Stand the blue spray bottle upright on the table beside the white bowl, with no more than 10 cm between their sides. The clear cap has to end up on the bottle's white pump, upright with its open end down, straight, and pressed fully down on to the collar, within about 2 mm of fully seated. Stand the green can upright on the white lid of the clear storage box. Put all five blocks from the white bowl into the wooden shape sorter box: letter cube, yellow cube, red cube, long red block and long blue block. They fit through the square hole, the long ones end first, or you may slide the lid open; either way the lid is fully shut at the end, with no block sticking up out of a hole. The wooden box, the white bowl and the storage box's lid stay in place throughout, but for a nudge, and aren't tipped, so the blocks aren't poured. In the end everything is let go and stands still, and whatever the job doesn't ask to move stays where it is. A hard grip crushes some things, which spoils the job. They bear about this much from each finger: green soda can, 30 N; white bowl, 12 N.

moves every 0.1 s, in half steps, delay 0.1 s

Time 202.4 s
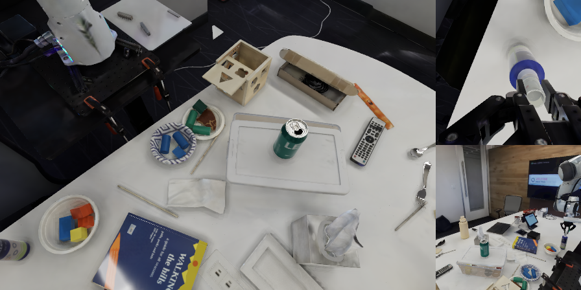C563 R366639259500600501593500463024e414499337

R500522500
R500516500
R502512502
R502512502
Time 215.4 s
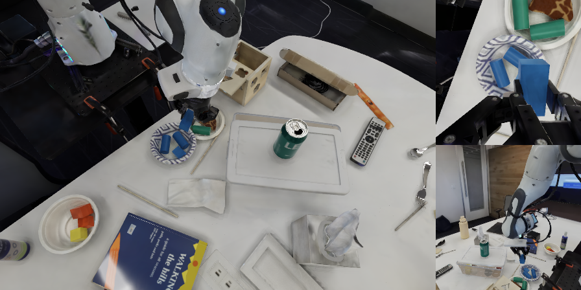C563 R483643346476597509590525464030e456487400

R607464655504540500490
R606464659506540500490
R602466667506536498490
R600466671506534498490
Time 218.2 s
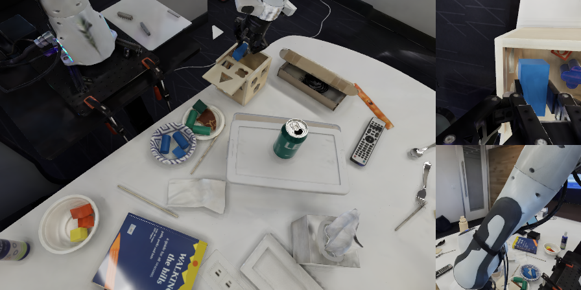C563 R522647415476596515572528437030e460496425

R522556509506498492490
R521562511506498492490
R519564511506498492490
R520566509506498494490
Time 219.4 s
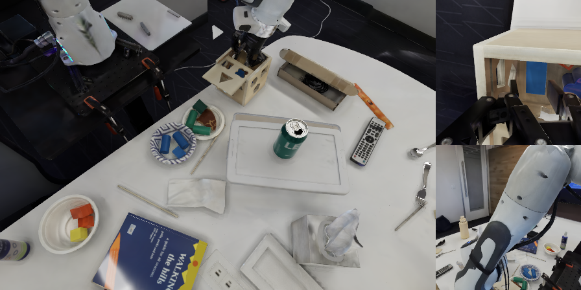C563 R522659415476596515572528437039e466504426

R512508509506498494500
R508506506
R504504502
R502504500
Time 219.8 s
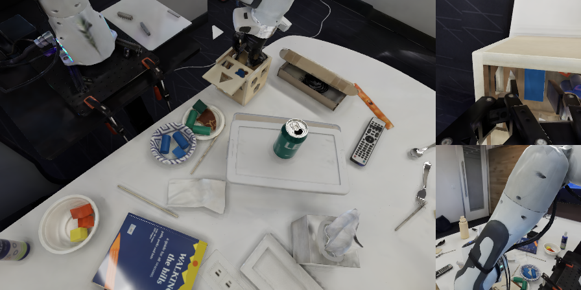C563 R523659416479596518573528438039e466504426

hold
hold
R494478500
R490452500
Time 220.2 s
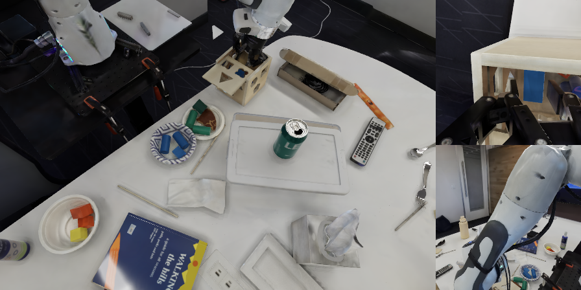C563 R523660416479596518574528438039e466504425

R488424499
R486402497
R471390489488500491500
R457390482479502485500
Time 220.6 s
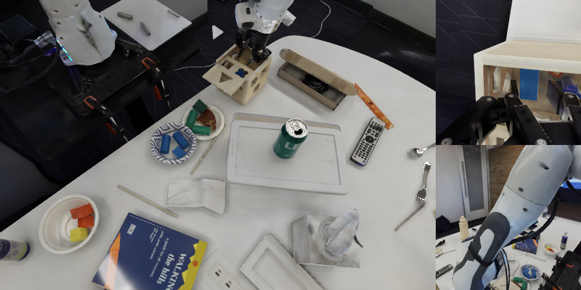C563 R526654415482597518575525439039e464500425

R451402476469504472500
R447416475464504466500
R449442483473502477500
R452460492485502487500
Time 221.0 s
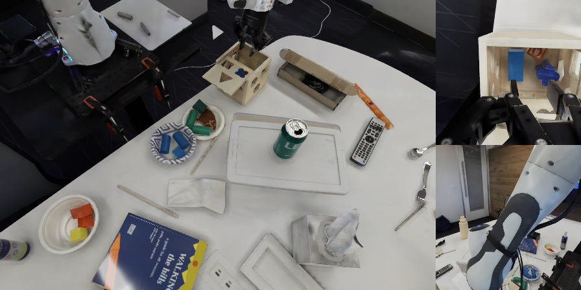C563 R525642412497600505577505437039e454490427

R464474494494504496500
R474480491
R480482491
R482482495
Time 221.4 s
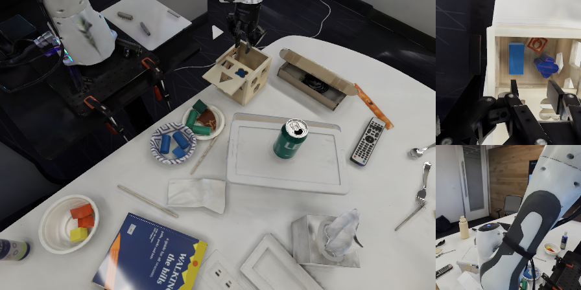C563 R522640411501600501577500437039e449487428

R486484499
R488488503
R492494504
R496498502
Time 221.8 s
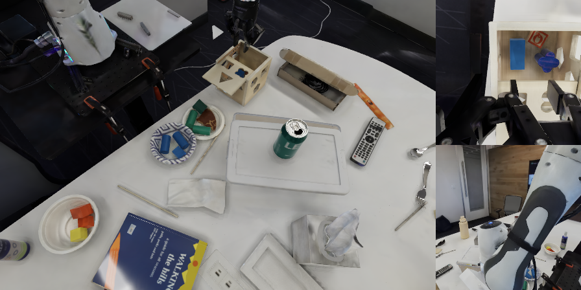C563 R520638411501600500576500435039e447485427

hold
R504502498
R504504498
R504504498
R504504498
R504504498
R504504498
R504504498
R504504498
R493506472498494500500
R483510447496490500500
R461514402496482500505
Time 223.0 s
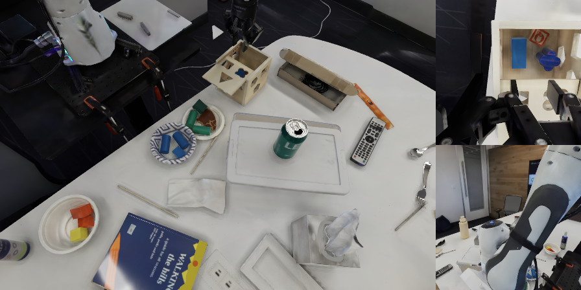C563 R519638410501600500577499436039e447485426

R440518369496476500505
R425518346496474498500
R418516342496472498500
R411514349498470496500
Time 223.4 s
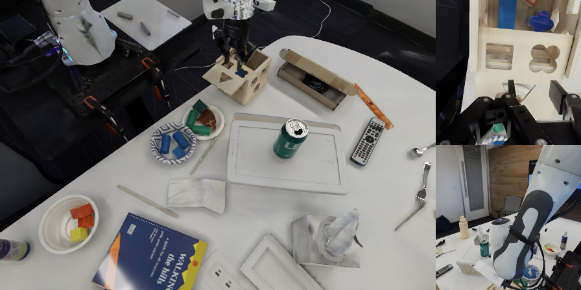C563 R512641389501600495582496444044e450485420

R411512357500470496500
R409510363502468494500
R407508363500468494500
R405506363500468494500
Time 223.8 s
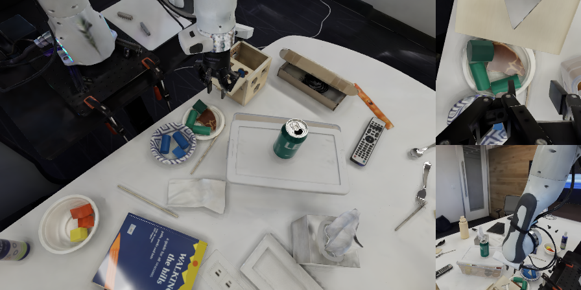C563 R499645364502600492590494456044e453485406

R402506365498470494500
R398506367498470494500
R394506369498468494500
R390508368496468494500
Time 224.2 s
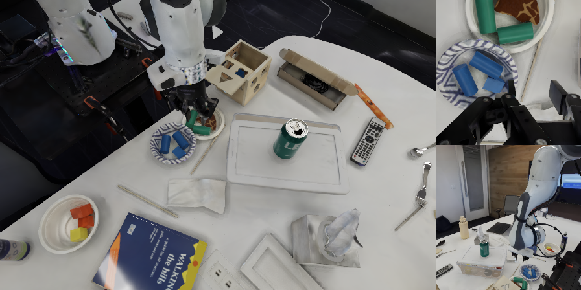C563 R484648342505599490595492469044e451486384

R384512368496468494500e396510339
R380516370494466496500
R374522374494466496500
R374524384494466496500
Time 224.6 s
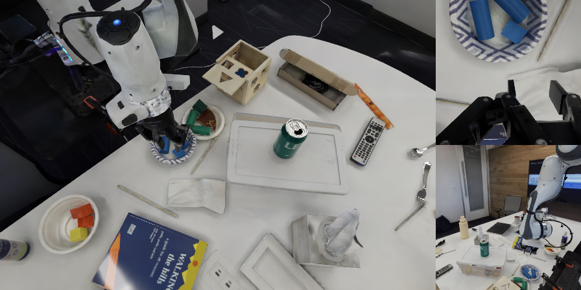C563 R467649320509599488598489483044e437487361

R377526388494466496500
R379526388494468496500
R380528384494468496500
R377528386494468496500
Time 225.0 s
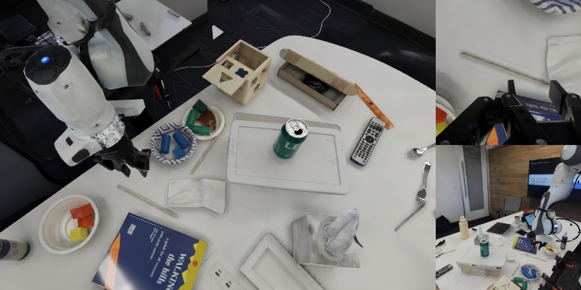C563 R446652302512598487599488498044e419490346

R375530388494468494500
R371532392496468494500
R369532393498468494500
R375530398498468496500
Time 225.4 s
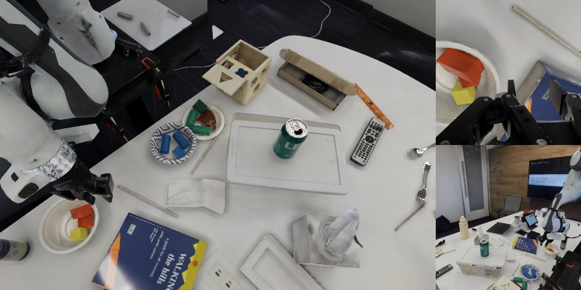C563 R425655286515598484598487513044e399495339

R385528404498470496500
R413524428498474494500
R439522447500478494500
R471516471500484496500e456526496
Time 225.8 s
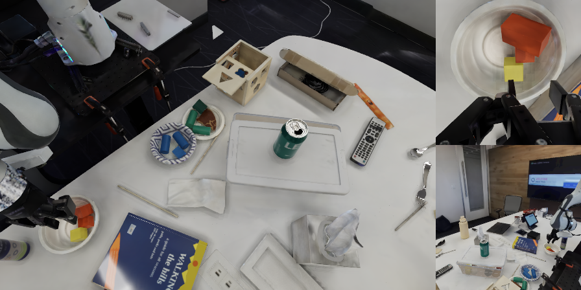C563 R405658273517597483596487524044e382501338

R495512484502488496500
R510506494502492496500
R514502499504494496500
R508502500504496498500
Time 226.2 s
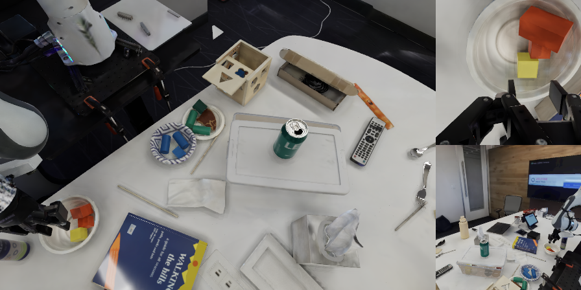C563 R403659270519597483595486528044e378503337

R502502500504496498500
hold
hold
hold
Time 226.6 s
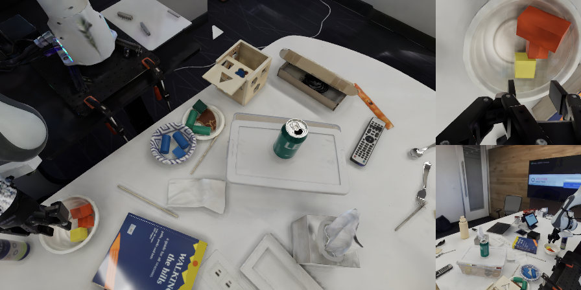C563 R403659270520597485594485530044e378504337

hold
hold
hold
hold
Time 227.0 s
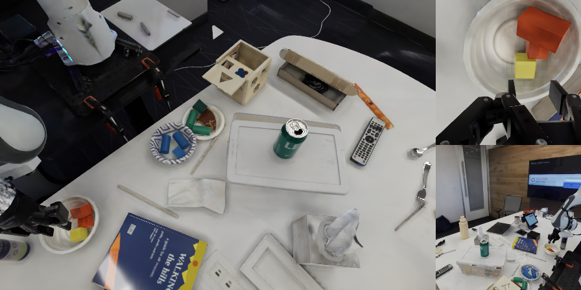C563 R403660270520597485594485530044e377504337

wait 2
R502516492
R505534484
R507548482
R509554484
R507552486
R505548488
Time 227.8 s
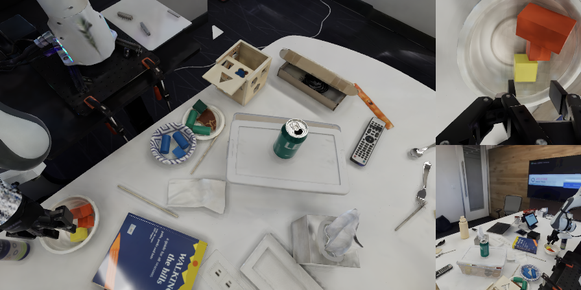C563 R405665269522597486594483529044e376508335

R501542486
R501538486496502506500
R499536486496502506500
R501536486494502506500
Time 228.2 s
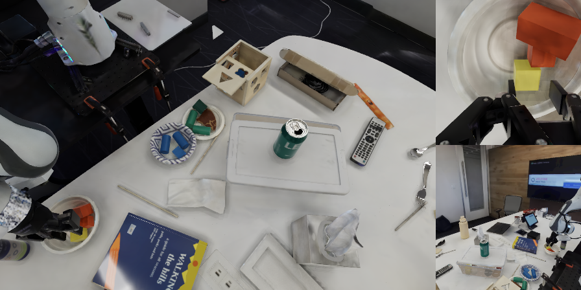C563 R406670268522597488594482529044e377513332

R498528492494502504500
R496518498494502504500
R494512500494502504500
R492506498494500506500
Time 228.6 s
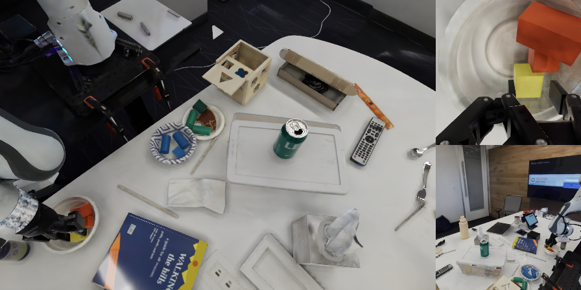C563 R407674268522597487594482529044e377516330

R492504496494500506460
R492502496496500506460
R492502496496500506460
R492502496496500506469
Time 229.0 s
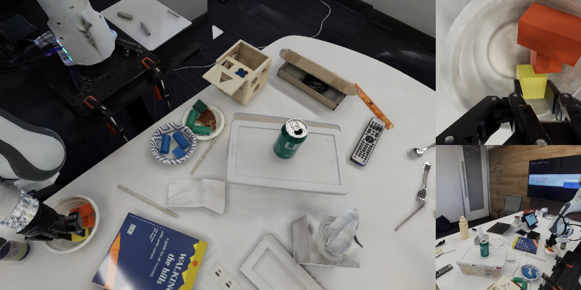C563 R407674268522597487594482529030e377517330

R490484508496500504470
R487464521496500504470
R487440527498502502470
R486418531
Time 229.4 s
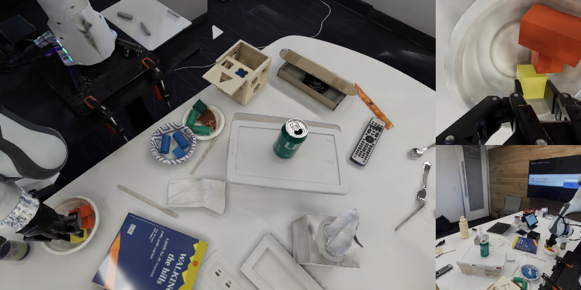C563 R406673268521597485594485529030e378516330

R489404521
R493400512
R499422514
R501448520508502498490
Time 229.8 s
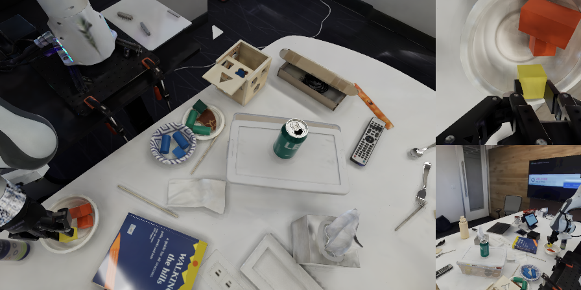C563 R404663267519596482594487530030e379508334

R503470526508502496490
R505482526508502496490
R505486524508504496490
R503486522508504496490
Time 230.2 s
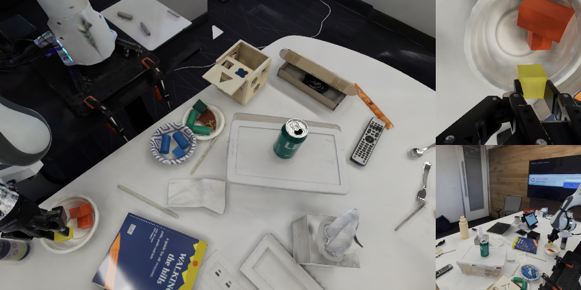C563 R404660267519597482594487531030e379505336

R501486516506504496490
R500486510
R500492506
R500496502
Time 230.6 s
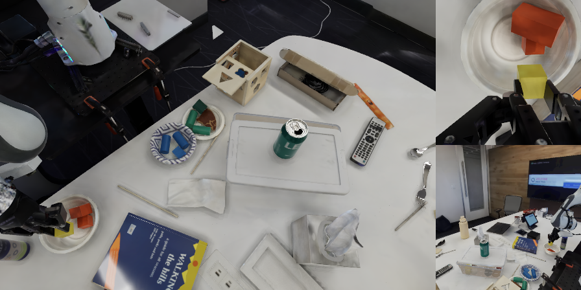C563 R404658270520597485594485529030e378503338

hold
R502502498
R502504498
R500504498
R500504496
R500504496
R500504496
R500504496
R500504496
R525498517500504502490
R548494538502510502490
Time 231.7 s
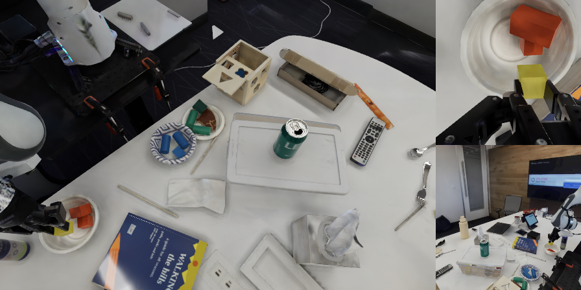C563 R404658270520597485595484529030e377502338

R587486568504518504490
R612474592504524506490
R627462604504528508490
R631454611504532510490
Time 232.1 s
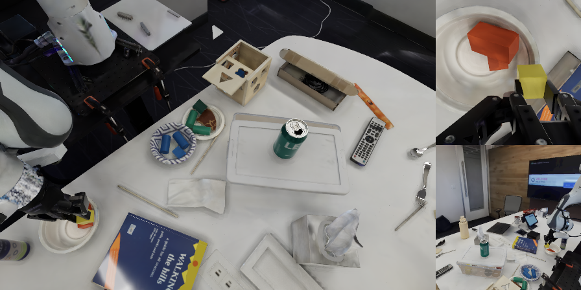C563 R418659279520597488596482520030e388500337

R627450614502534510490
R623448614502534510490
R616448616502534510490
R613450614502536508490
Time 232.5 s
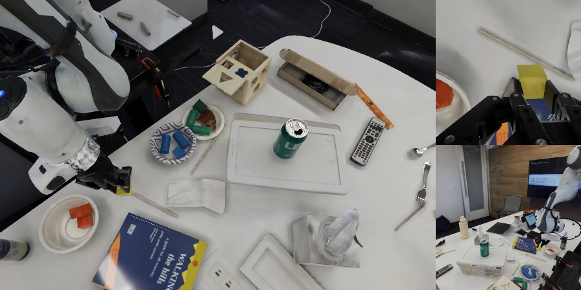C563 R442654297515598491599485503030e410493342

R610450616500536508490
R608452615500536508490
R606454619502534508490
R608454625504534506490
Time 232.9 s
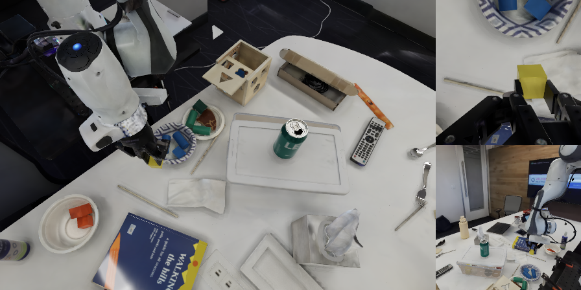C563 R459650313511599491598488487030e429487353

R608454629504534504490
R606454631506536504490
R602456635506536504490
R601456637506536504490
